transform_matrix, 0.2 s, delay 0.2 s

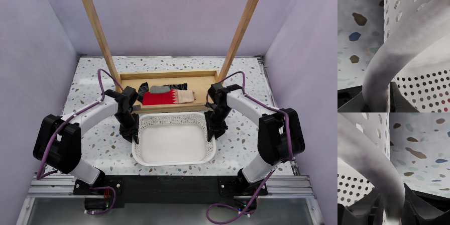R 197 -180 67, -21 20 -96, 6 -97 -22, 13. L 182 156 69, -15 -23 -96, 5 -97 23, 14. Camera -112 11 859, 48 0 -88, 0 -100 0
right matrix: 0.977 0.060 -0.205 0.197 0.101 -0.975 0.200 -0.180 -0.188 -0.216 -0.958 0.067; gripper: 0.013
left matrix: 0.988 0.049 -0.149 0.182 0.013 -0.973 -0.230 0.156 -0.156 0.225 -0.962 0.069; gripper: 0.014

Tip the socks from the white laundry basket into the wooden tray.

right matrix: 0.978 0.061 -0.198 0.198 0.101 -0.976 0.195 -0.180 -0.181 -0.211 -0.961 0.068; gripper: 0.050
left matrix: 0.985 0.065 -0.158 0.180 0.028 -0.973 -0.227 0.156 -0.169 0.219 -0.961 0.069; gripper: 0.049
